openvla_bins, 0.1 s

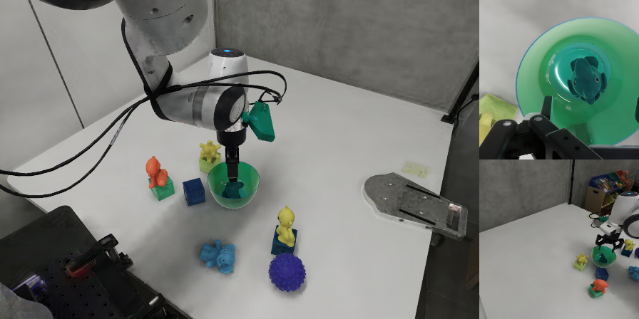R -18 30 852, 2 73 69, 4 69 -73, 77. Camera 718, 1 -74 -68

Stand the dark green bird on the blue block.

128 130 129 128 128 128 223
